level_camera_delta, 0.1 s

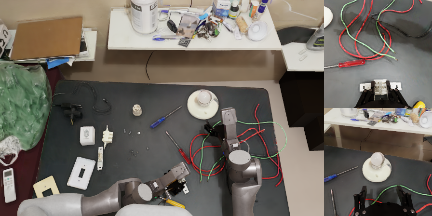R 218 1054 427, -12 58 81, 99 -2 16, 70. L 80 1164 229, 62 72 33, 47 0 -88, 25. Camera 1198, 0 91 42, 100 0 0

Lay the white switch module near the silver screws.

L500498500500500500475
